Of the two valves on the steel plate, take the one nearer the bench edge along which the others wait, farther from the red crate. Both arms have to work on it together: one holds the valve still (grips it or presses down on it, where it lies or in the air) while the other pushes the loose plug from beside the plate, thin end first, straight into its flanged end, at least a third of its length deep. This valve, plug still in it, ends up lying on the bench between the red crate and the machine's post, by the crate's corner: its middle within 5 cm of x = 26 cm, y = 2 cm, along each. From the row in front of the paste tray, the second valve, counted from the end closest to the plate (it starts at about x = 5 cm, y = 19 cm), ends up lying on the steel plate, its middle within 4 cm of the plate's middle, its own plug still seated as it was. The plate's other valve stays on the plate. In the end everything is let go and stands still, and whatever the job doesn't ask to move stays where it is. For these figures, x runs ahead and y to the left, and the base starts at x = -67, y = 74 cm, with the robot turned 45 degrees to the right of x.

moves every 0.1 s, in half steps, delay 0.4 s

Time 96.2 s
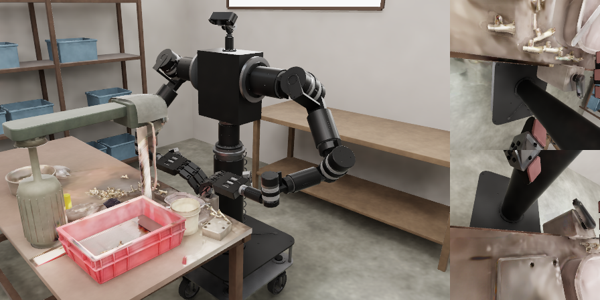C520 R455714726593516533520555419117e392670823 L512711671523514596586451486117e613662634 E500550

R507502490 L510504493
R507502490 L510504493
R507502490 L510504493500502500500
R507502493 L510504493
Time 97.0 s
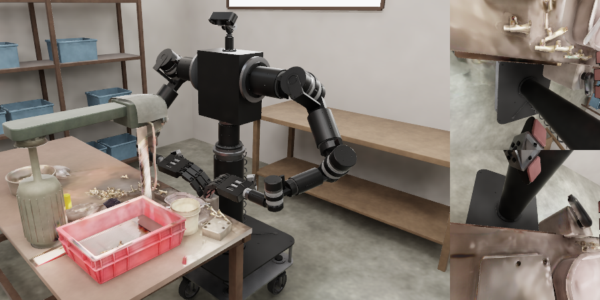C520 R458715721593515534521555419117e394670817 L517713667526514596586451484117e614661633 E500550

R503502494 L503504497
R503502494
R504500496 L503502500
R504500496
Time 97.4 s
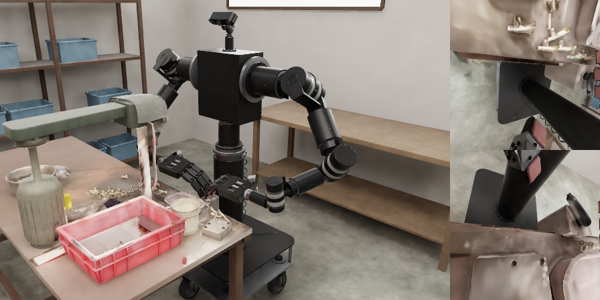C520 R459716720593516534521555419117e395670816 L518714666526514596586451484117e615661632 E500550

R501502496 L501502499
R501500496
R503500497 L501500499
R503502497 L503502500
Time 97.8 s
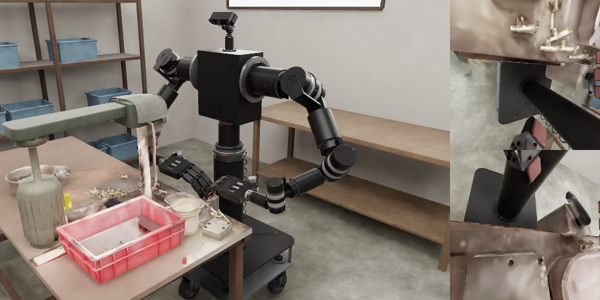C520 R460716719593516534521555419117e396670814 L519714666526514596586451484117e615661633 E500550

hold
R503500497 L501500499
R501500496 L501502499
R501500496 L501502499
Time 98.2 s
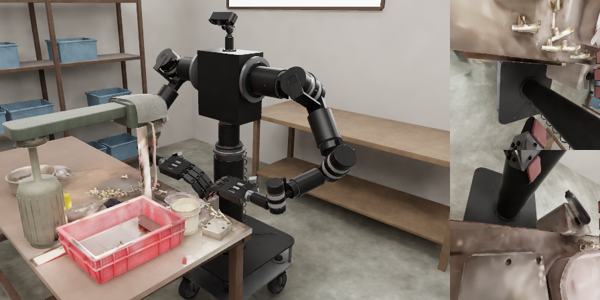C520 R460717718593516534521555419117e396670814 L519715666526514596586451484117e615661633 E500550

R503500497 L503502500
R503500497 L503502500
hold
hold
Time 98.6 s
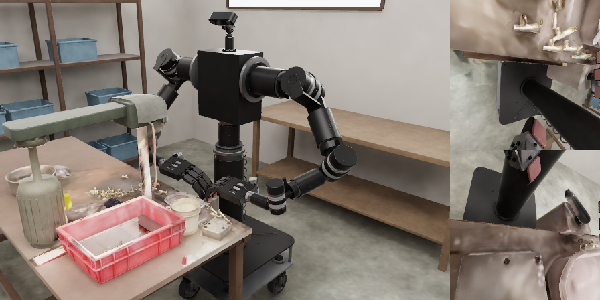C520 R461717717593516534521555419117e397670813 L520716665526514596586451484117e615661633 E500550

hold
hold
hold
R501506499 L500506500
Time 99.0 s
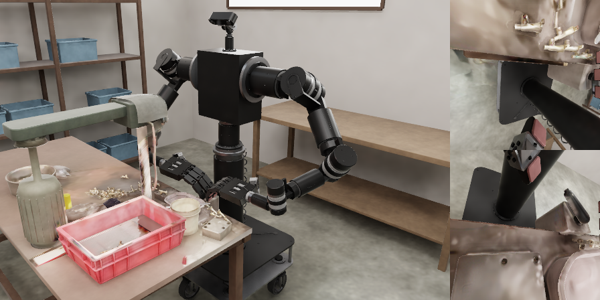C520 R461717717593516534521555419117e397670812 L520716665526514596586451484117e615661633 E500550

R503510497 L500512500
R506514497 L500518503
R507518499 L499524504
R507516499 L499520504
R506512497 L499514504
R507506496 L496506504
R509502494 L496500504
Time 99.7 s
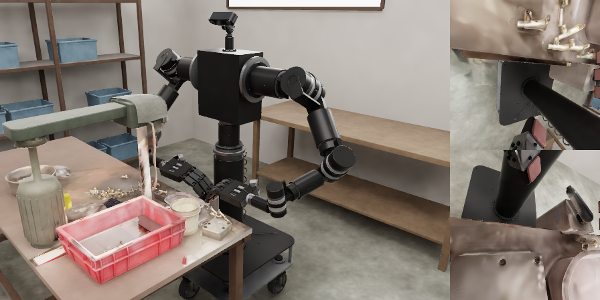C520 R462720716593516534521555419117e398670811 L520719666526514596586451484117e614662633 E500550

R509500494 L493500504
R510498493 L490500507
R509500494 L490500507
R509500494 L491500506
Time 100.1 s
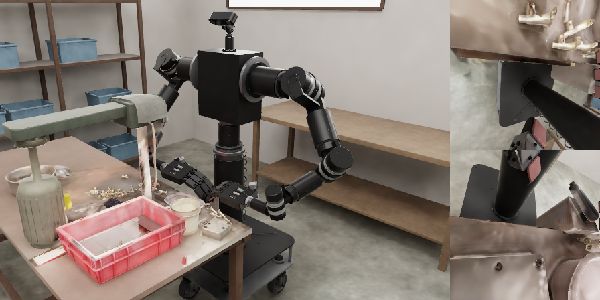C520 R463722716593516534521555419117e400670810 L520722666526514596586451484117e612663634 E500550

R507498496 L493498504
R506500497 L494498503
R503494500 L497494503
R501488501 L497490503
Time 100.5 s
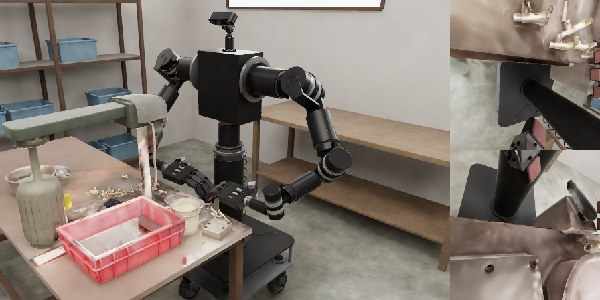C520 R465722714593516534521555419117e401670808 L518722668526514596586451484116e611663635 E500550

R501482501 L500482503
R501476501 L500476503
R501474504 L500474503
R501474504 L500474503
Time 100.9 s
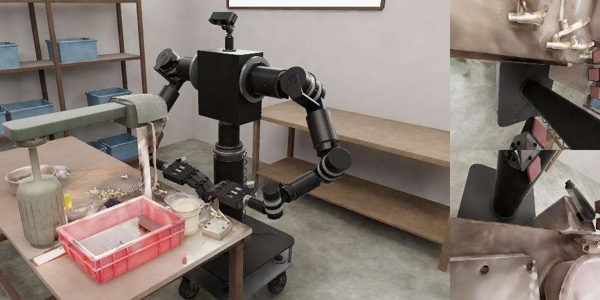C520 R466722714593516534520555419116e401670808 L517722668526514596585451484116e611663635 E500550

R500480503 L500480503
R501486501 L501486501
R500494500 L500494500
hold
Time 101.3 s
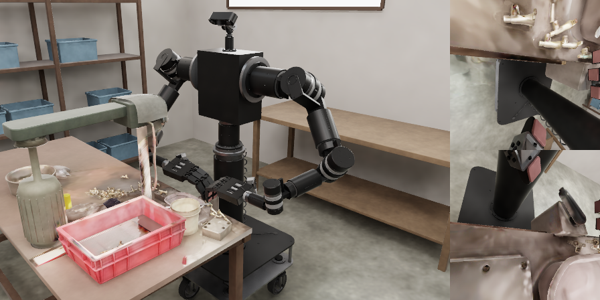C520 R466717714593516534520555419116e399670810 L518717669526514596585451484115e613662634 E500550

hold
hold
hold
R497494506 L494494506
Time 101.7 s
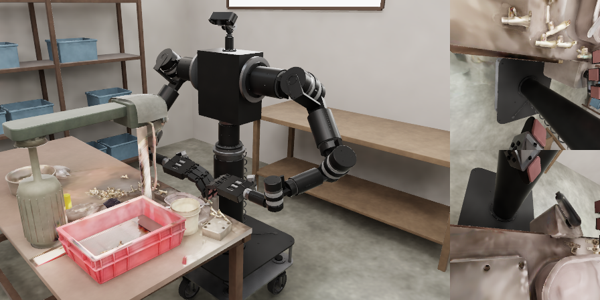C520 R466715715593516534521555419116e398670811 L518715669526514596585451484116e615662634 E500550

R493492513 L490492513
R486492517 L486492517
R483492520 L483490520
R483492520 L481490521
R490494513 L487494513
R489496511 L489496511
R483494517 L483494517
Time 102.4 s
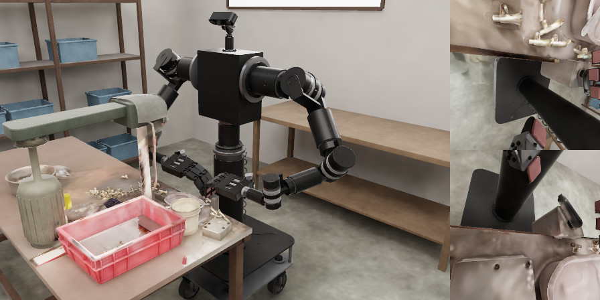C520 R464713717593516534520555419116e397670814 L516713672526514596585451484116e614662634 E500550

R481494518 L479494518
R486496514 L483496514
R484498513 L483498514
R482498515 L479498515
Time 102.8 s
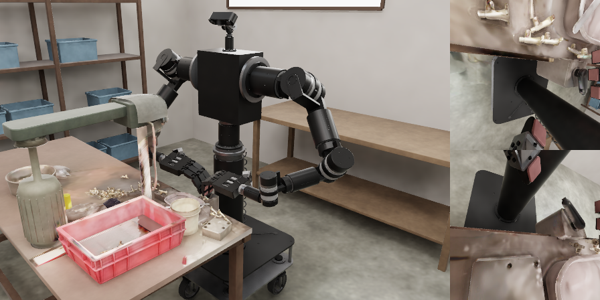C520 R460712721593516534520555419116e394670818 L512712676526514596585451484116e613663635 E500550

R480498517 L477496517
R480498514 L480498517
R480498514 L480498517
R480498517 L479498515
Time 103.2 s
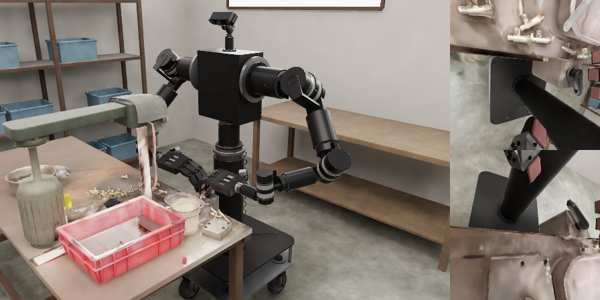C520 R456712724593516534520555419116e392669821 L508712679526514596585451484116e610664636 E500550

R480498517 L477498517
R480498517 L477498517
R482498515 L480498514
R480500514 L480498514
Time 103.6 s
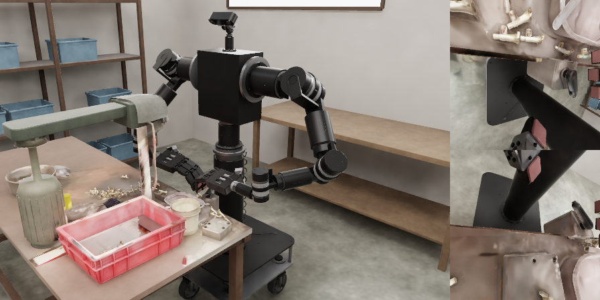C520 R452712728593516534520555419116e390669824 L504712682526514596585451484116e607666637 E500550

R479500515 L479498515
R480498517 L477498517
R480498517 L477498517
R479498515 L477498517
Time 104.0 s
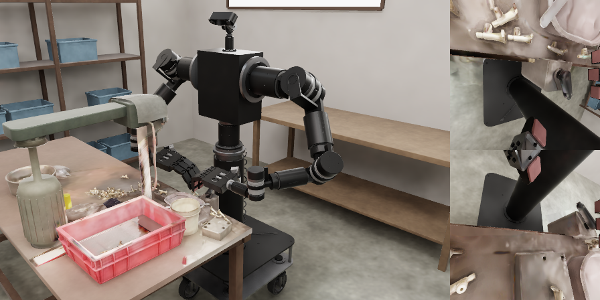C520 R447711731593516534520555419116e388668828 L499712686526514596585451484116e603667638 E500550

R487498510 L487498510
R487500510 L487498510
R482500515 L480498514
R480498517 L477498517
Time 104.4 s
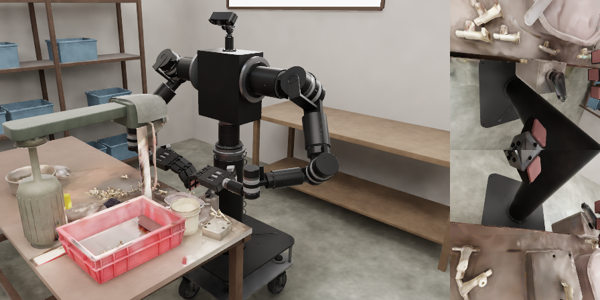C520 R443711735593516534520555419116e386667831 L495712689526514596585451484116e600668640 E500550

R479498515 L477498517
R480500514 L480498514
R482500515 L479498515
R480498517 L477498517
